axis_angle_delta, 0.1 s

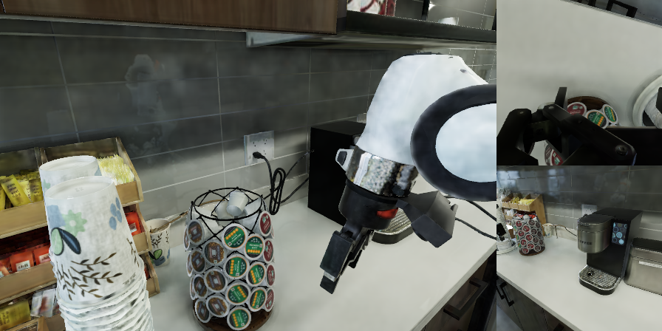R 385 190 206, 14 19 -97, -29 95 14, 88. Camera 146 505 530, 80 -50 -32, -54 -84 -3

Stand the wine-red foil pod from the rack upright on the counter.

position: 3.3 -0.8 3.0; rotation: 0.24 -0.95 0.17 18.0
